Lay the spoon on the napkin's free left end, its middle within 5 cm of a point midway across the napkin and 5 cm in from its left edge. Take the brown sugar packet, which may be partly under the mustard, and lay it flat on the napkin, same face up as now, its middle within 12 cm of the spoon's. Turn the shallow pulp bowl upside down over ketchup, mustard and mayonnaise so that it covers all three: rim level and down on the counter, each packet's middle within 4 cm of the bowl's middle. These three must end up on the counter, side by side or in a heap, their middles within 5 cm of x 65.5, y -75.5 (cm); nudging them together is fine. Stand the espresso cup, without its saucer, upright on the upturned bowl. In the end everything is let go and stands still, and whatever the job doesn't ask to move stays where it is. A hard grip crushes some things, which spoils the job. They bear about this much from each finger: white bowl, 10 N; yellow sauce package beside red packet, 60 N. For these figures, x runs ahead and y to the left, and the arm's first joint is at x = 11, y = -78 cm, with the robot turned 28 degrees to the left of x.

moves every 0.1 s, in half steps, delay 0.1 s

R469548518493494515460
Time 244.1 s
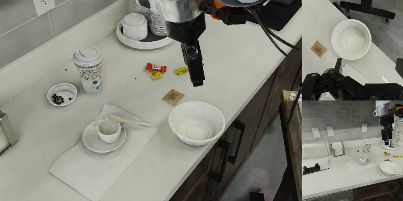C544 R528620391522597514512511401084e629528393

R436596537484488528460
R411638557480482539460
R405660570476480542464
R405666570475480546473
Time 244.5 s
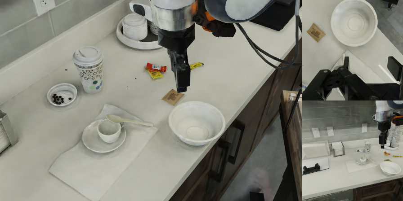C544 R516635397504600508518507402054e625528395

R403664566475480550482
R406664558479482544492
R409666553484484537500
R433620538492490523500
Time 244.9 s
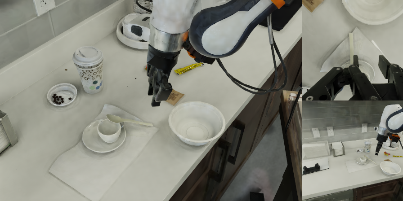C544 R503657405483598496525500403036e614530398

R456572524497494512500
R474526512498496506500
R478494505498498506500
R483482504
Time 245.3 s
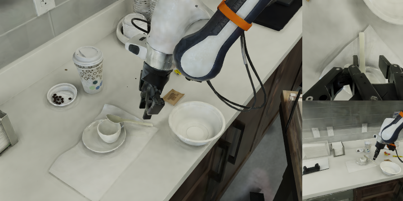C544 R498671408477597493528500404036e600534400

R488486504
R494490501
R499494502
R502496501
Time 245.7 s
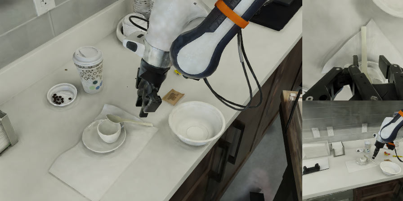C544 R496669409475597493529500404036e600534400

R503498499
hold
R504500498
R506500499
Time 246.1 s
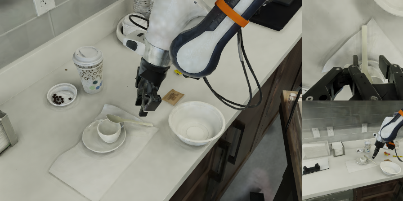C544 R496669409475596492529500404036e601534400

R504502500
R504502500
R504502500
R503500499
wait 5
R499520497500498500500
R498540496500494500500
R493556496
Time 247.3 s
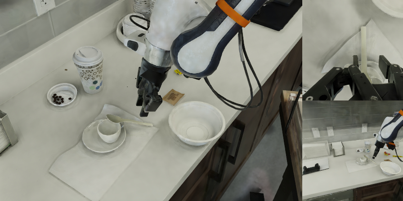C544 R497669408475596492530500404036e600534400

R485570498
R479570499
R477566499
R474554500
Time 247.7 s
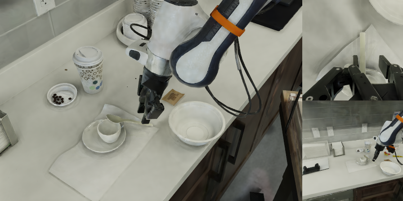C544 R498677407475597492531500405036e596536401

R471544501
R470534502
R473528502
R476522501
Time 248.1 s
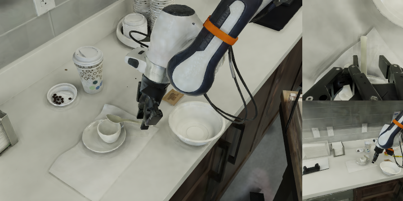C544 R497681407475597492531500405036e592538401

R477518502
R480516502
R480514502
R482514503
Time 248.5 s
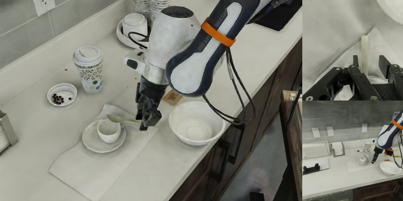C544 R496681407475597492531500405036e591539402

R482514503
R485514502500500500464
R487512501500500500464
R493508500500500500466
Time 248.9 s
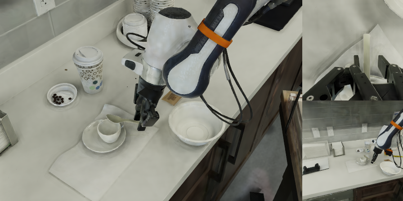C544 R494683407475597492531500405024e589540402

R497502501500500500476
R500498500500500500485
R503496499501500498489
R504496498501500498489
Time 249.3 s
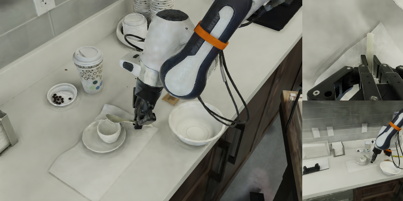C544 R493684408475596492531500405011e588540402

R504496498501500498489
R504496498
R504496498
R504496498
R504496500
R504482500
R504468500
R504448500
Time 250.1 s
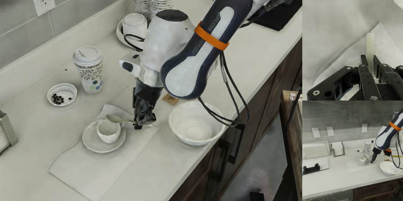C544 R493683407475597492531501405011e589540401

R504432500
R506444502
R507462500
R509482501
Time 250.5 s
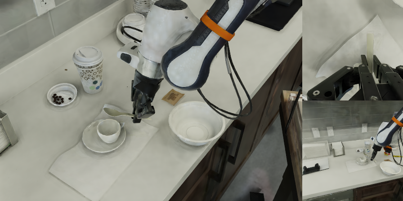C544 R492675407475597492531500405011e593538401

R512496500
R513502501
R512502500
R512500500
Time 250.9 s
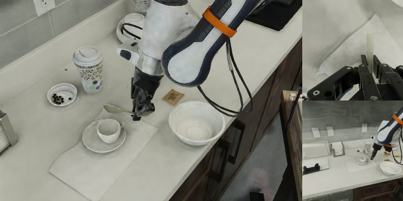C544 R493675407476597492531500405011e594537401

R507498500
R504496500
R502496501
R500496500
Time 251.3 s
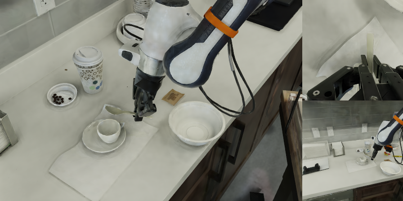C544 R494675407476597492531500405011e594537400

hold
hold
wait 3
R498472496498506496490
R494442491495514492490
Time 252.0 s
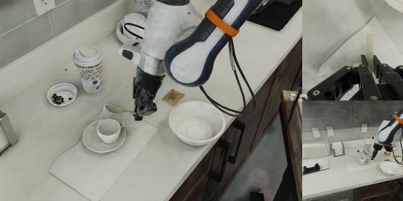C544 R494674407476597492531500405011e596536400

R470438457490538479490
R464446456490536482490
R442462427489552472490
R418490398489564465490
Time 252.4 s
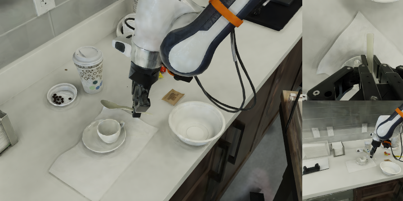C544 R492665401484598491513493401011e596536398

R393512370492576457490
R367536351496580455490
R355560344500580452490
R353590351502574456490
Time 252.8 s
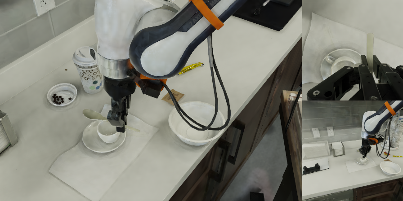C544 R482662380503599490472491405011e586543393

R355610360505568458490
R388616405502546471490
R418610443499526483490
R447592476495512492490
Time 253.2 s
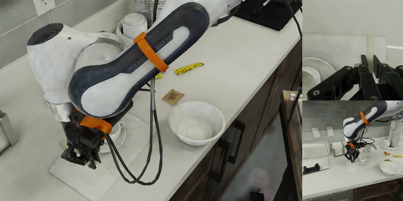C544 R468675364516598491447501415011e568559386

R466570490495506497490
R475550491494504498490
R481540485491504499490
R482534484491504499490
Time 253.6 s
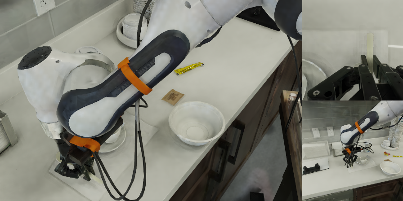C544 R466682364517598492446503416011e562566384

R485532483491504499490
R485528483491504499490
R485526483491502499490
R485524483492502502490
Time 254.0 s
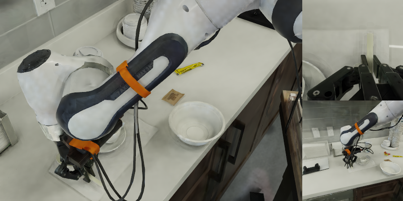C544 R465684364518598492445503416011e562567384

R486522484490502501490
R486522484490502501490
R485520486493502500490
R487516491494500501520
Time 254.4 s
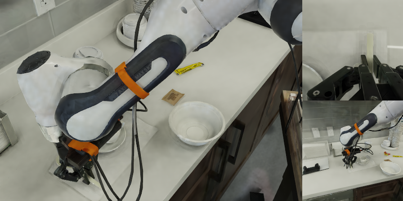C544 R465685363518598490444502417011e561569384

R490510496496498502520
R494502498496498502519
R498500499497498501511
hold
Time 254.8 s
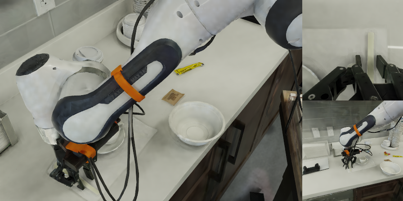C544 R463687363517598489444500417030e560570384

R504498498
R504498498
R504498498
R503498499
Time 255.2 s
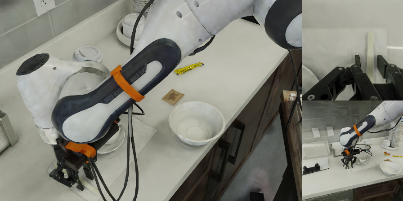C544 R463687362517598488445500417030e560571384

hold
R503498502
R503498502
R503498502
R503498502
R503498502
R503498502
R503498502
R503498502
R503498502
R503498502
R503498502
R503498502
R503498502
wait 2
R503474502
R502450501
R501418503
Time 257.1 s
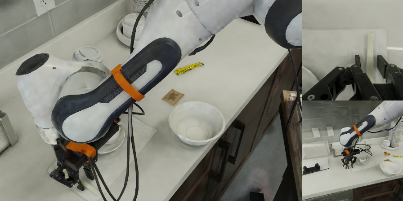C544 R464685362518598488445500417030e561569385

R499396502
R512396522
R524408544501498503500
R554438589500482507516
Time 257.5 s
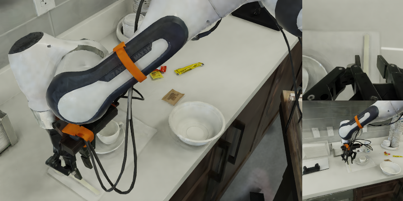C544 R464671364518598488446499416030e565563387

R583464627501464510516
R605482652499454513513
R615490661498452515500
R620494662498452518500
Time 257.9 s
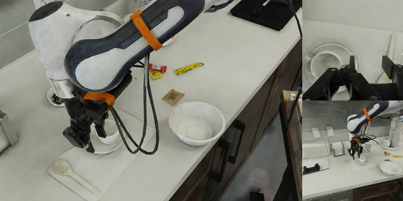C544 R474666384517598491463497407046e573552393

R622494658498454518500
R621496656499454516500
R620496655501456517500
R614498656501456517500
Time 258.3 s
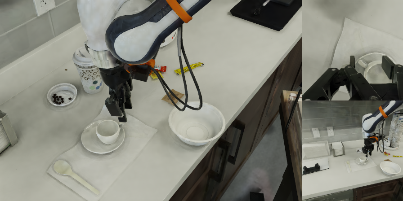C544 R491667409514599493485495401046e585542401

R610500655501458517500
R607502656502458515500
R602502656504456517500
R600506656504454517500
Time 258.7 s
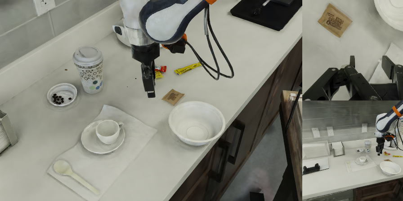C544 R506668430511599494504494400046e594537405

R598508655504454517500
R597510657504450517500
R596512658505448518500
R591522658506450516500
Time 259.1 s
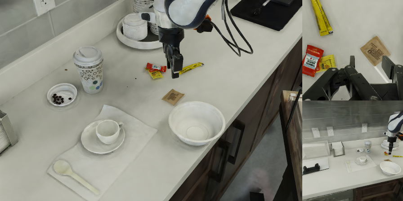C544 R524671456506600496532494405046e602535411

R590532657507454514500
R558540610507470512500
R525548566505482510500
R494544527505492508500
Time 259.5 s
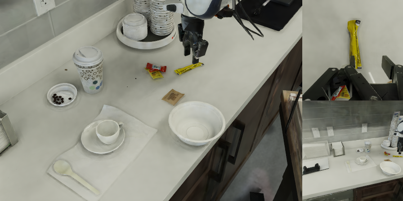C544 R538675475503600499549497413046e604535415

R477540509503496507500
R474526507503500507500
R476514508502502508500
R476506511502502508500
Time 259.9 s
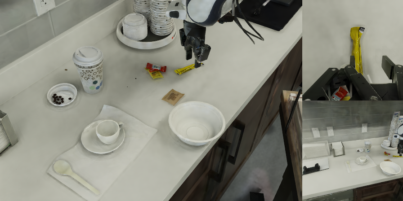C544 R538680474504600499551497414046e601536417

R476502511502502508500
R478502512502502508500
R478502512502502508500
R482502510503502507500
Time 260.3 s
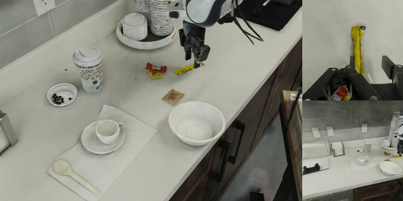C544 R537680475501600499550499414046e601537417

R487502509
R491502506
R495502504
R498500503
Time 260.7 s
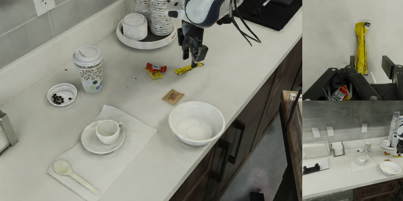C544 R535680475500600500550500413046e600537417

hold
hold
hold
hold
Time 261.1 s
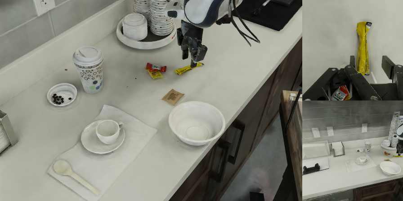C544 R535680476500600500550501413046e600537417

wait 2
R505504508498496499500
R509510515498492499500
R509520515498492499500
R507528512
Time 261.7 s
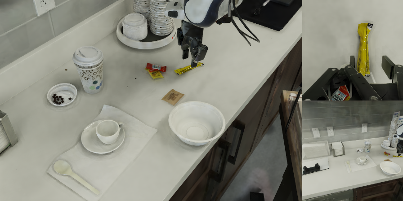C544 R535681477500600500552500415046e599538418

R504532509
R502532508
R500530507
R498522506
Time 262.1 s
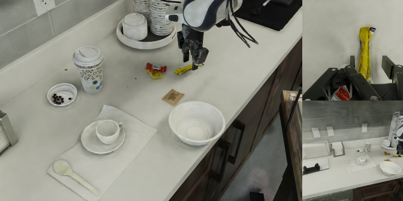C544 R536685477501600500553500415046e597539419

R498520506
R498518503
R498516503
R498514503
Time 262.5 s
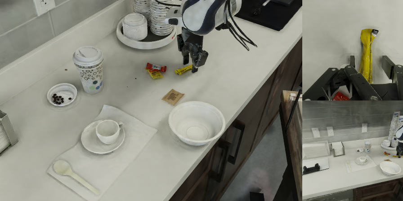C544 R536688478501600500553500415046e595540420

R496512502
R496508502
R497508501
R497508501
R497508501
R497508501
R497508501
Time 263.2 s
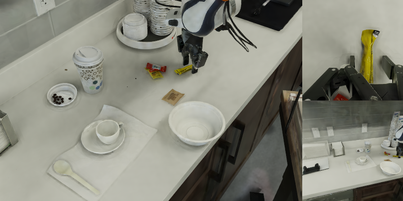C544 R536688478501600500553500415046e595541420

R497508501
R500508500
R500508500
R500508500
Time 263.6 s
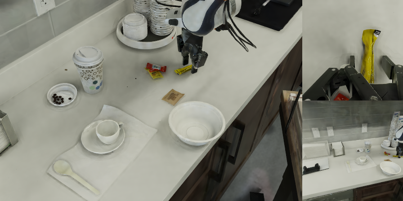C544 R536688478500600500553500415046e595541421

R500508500
R501508498
R501508498
R501508498
R501508498
R501502498
R501498498
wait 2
R501498498500500500466
R501498498500500500466
R501498498500500500469
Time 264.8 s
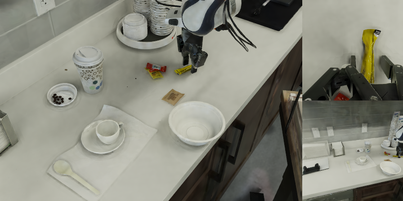C544 R536688478500600500553500415034e595541421

R504496498500500500478
R504496498500500500487
R504498498500500500492
R504498498500500500492
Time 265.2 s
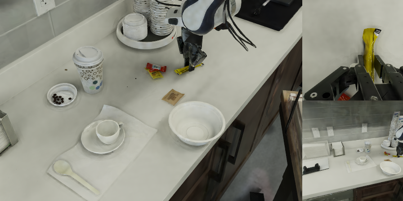C544 R535688478499600500553500415020e596540420

R504498498500500500492
R504498498
R504498498
R504498498
R504498498
R504480498
R504464498
R504440498
R505420496
R509428494
R512444496
R517464496
